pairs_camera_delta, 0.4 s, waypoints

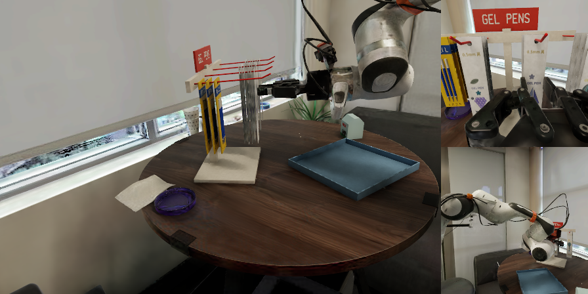R 112 -153 784, -97 3 24, 21 -38 90, 32. Camera 386, -9 -91 -39

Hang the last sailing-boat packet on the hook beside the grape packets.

position x=+2 y=-3 z=+0 rotation rx=+1.6 ry=-1.3 rz=+0.9 grip=-32
